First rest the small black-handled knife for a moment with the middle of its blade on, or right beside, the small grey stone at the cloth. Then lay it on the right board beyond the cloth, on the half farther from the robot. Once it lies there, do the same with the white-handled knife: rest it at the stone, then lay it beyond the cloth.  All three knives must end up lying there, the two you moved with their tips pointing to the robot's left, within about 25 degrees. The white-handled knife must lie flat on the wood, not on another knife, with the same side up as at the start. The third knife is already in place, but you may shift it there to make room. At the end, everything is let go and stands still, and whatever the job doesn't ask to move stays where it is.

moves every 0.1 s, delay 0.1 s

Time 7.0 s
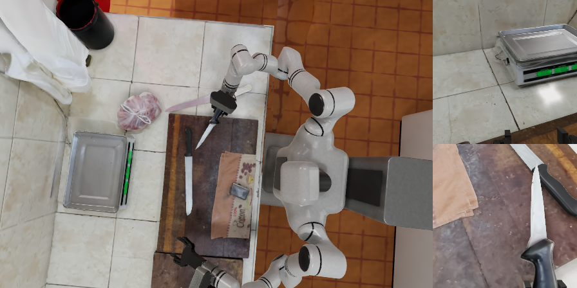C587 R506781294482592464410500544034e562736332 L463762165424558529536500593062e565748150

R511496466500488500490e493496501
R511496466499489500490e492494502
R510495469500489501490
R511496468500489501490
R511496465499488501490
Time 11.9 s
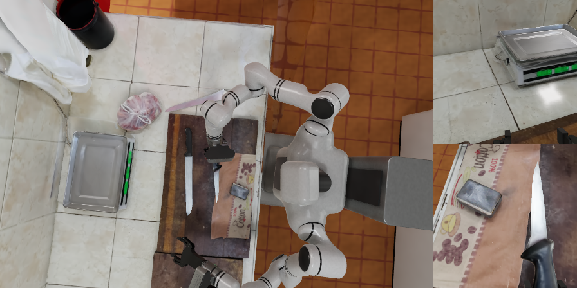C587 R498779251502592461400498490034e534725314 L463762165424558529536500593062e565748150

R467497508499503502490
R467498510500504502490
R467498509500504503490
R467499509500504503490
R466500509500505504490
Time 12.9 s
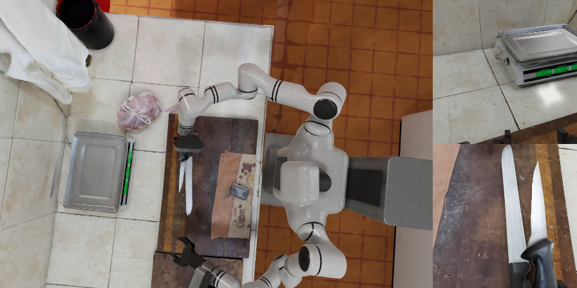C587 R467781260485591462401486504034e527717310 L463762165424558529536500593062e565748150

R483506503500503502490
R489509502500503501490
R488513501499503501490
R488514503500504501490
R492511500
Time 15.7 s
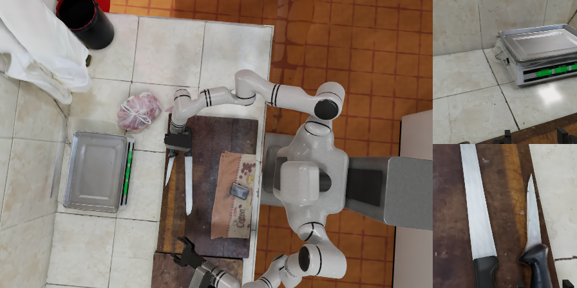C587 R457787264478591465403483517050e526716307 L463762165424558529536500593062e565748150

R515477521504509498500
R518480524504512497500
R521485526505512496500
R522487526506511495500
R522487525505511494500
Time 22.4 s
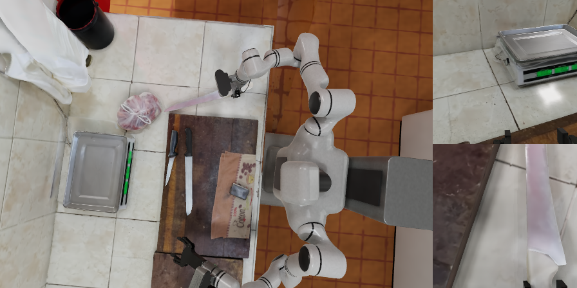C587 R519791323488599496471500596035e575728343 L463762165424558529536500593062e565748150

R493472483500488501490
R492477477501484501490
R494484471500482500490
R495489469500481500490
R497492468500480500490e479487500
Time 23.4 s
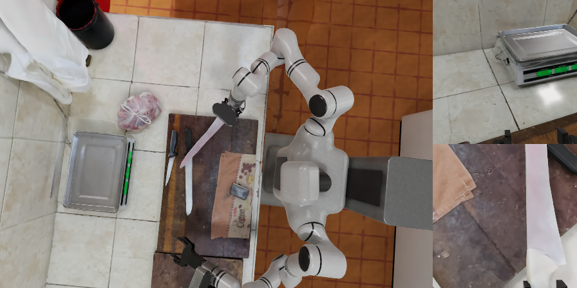C587 R516779296492599490421500561035e553719340 L463762165424558529536500593062e565748150

R501495465500480500490e475489489
R501495466500481500490e476488488
R501495467500481501490
R502497465499481500490
R505501464500480500490
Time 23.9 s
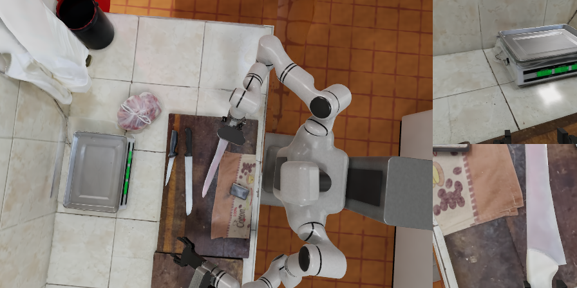C587 R517777279496599489404500529035e541716332 L463762165424558529536500593062e565748150

R506504464500481500490
R506507465500480500490
R505509466500481500490e485501477
R503506479499489500490e491499487
R501508484499492501490
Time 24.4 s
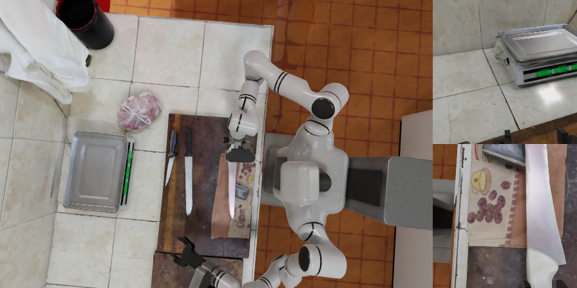C587 R521781263500599488400500499035e533717321 L463762165424558529536500593062e565748150

R502513486500491501490
R503512483500490500490
R501511488500494500490
R500511492499497500490
R501510495499497500490
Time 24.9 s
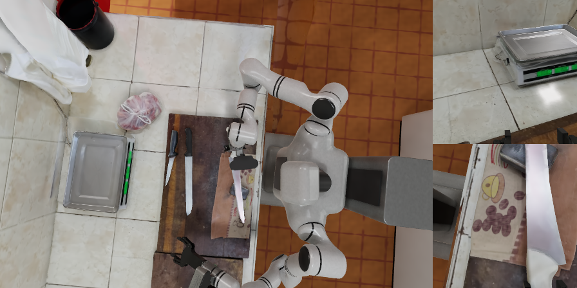C587 R521786258501599489401500487035e531719317 L463762165424558529536500593062e565748150

R501508496
R501505497
R500505498
R500506499
R500507499500499500490
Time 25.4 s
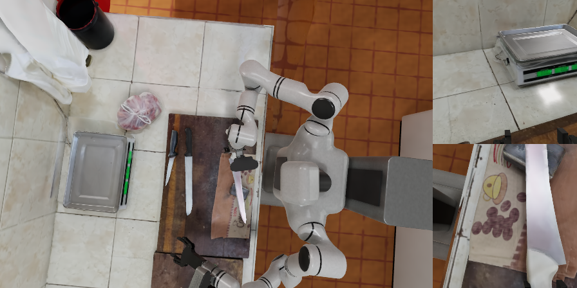C587 R521790257501599488401499485035e532721316 L463762165424558529536500593062e565748150

R501507499
R501504499
hold
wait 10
R498490501
R496479502
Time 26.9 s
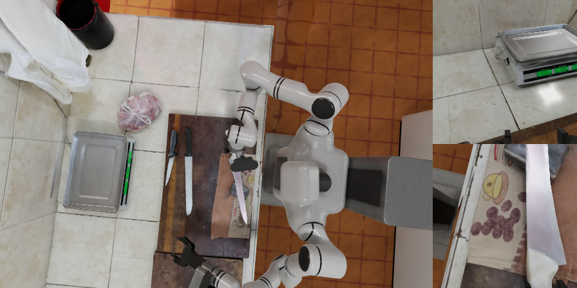C587 R522791257502599489401500484034e532721316 L463762165424558529536500593062e565748150

R485473503500502500490
R479474505500503500490
R471481508500506501490
R468488509500507501490
R465496509500508500490
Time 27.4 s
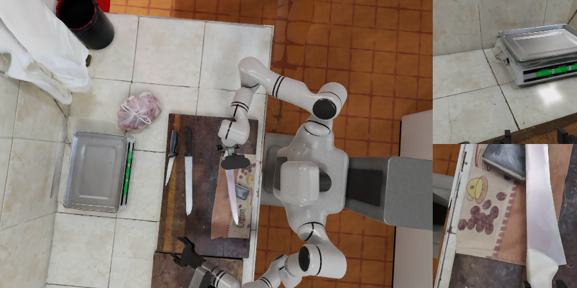C587 R511781260501599489400500491034e529715316 L463762165424558529536500593062e565748150

R465501507500508500490
R466507507500508501490
R467511506499507501490
R473515505499505500490
R480515504500504500490
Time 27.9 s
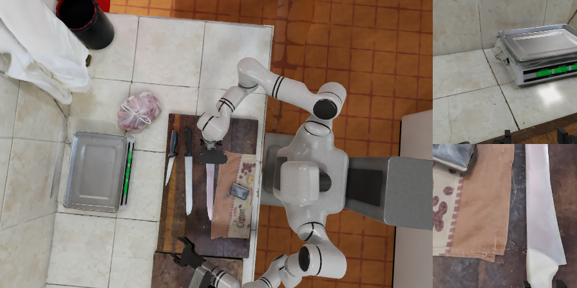C587 R494786264500599488400500503034e528713314 L463762165424558529536500593062e565748150

R485512502500503500490
R489511500
R492510500
R495509499
R496507499500501500490
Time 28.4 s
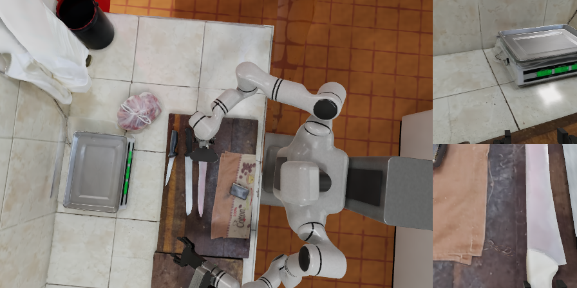C587 R489792265500599488400500505034e527715312 L463762165424558529536500593062e565748150

R498504499
R498504499
R498505499
R499506499
R499506500
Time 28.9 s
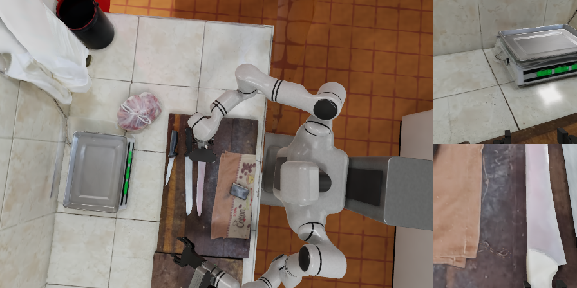C587 R488795265500599488400500506034e527716311 L463762165424558529536500593062e565748150

R499504500
R499501500500501500517
R500500499499501500517
R500499499499500501515
hold
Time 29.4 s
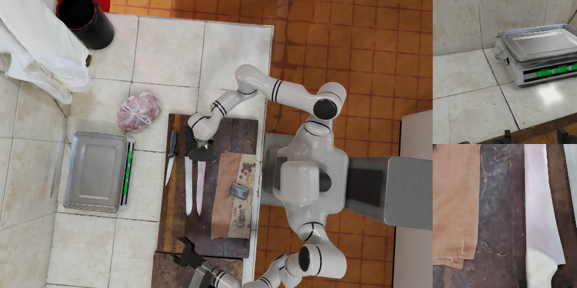C587 R488796265500599488400500506050e528717311 L463762165424558529536500593062e565748150

R498499500
hold
hold
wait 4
R500489500
R500478500
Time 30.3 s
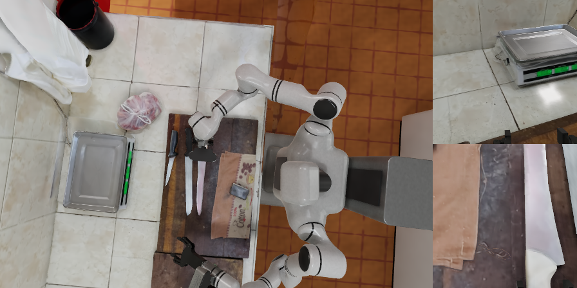C587 R488795265499599488400500507050e528715312 L463762165424558529536500593062e565748150

R503469501500500500512
R506467504501500500512
R510467509501499500508
R513468512
R516469514
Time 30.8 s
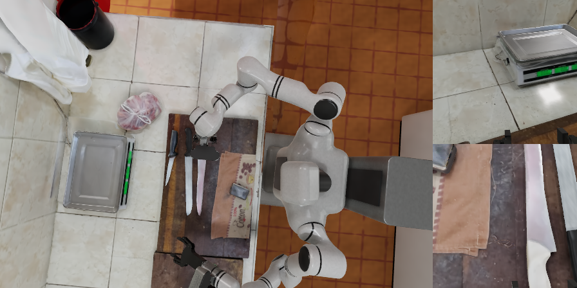C587 R492778268499599488400500506062e527709316 L463762165424558529536500593062e565748150

R517471516
R510483511
R503496505
R502500500
R502500500
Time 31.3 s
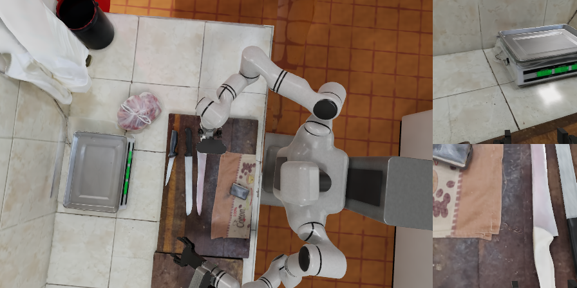C587 R496771272498599488400499506062e528706320 L463762165424558529536500593062e565748150

R502500500
hold
hold
hold
hold
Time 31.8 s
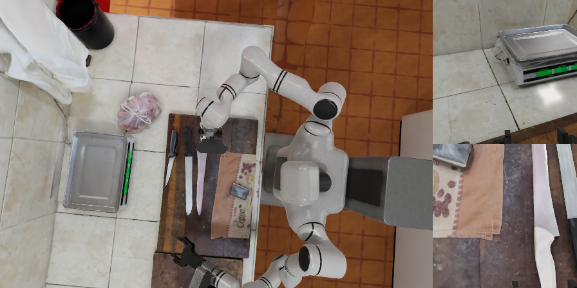C587 R496771272499599488400500506062e528706320 L463762165424558529536500593062e565748150

hold
hold
hold
hold
hold
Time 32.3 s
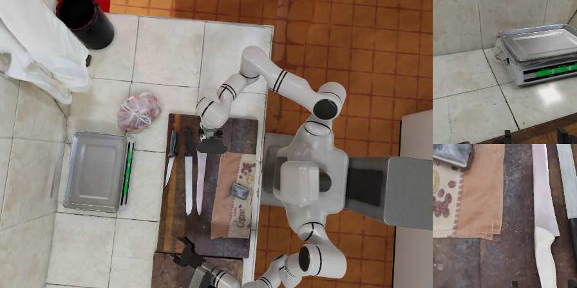C587 R496771272499599488400500506062e528706320 L463762165424558529536500593062e565748150

done
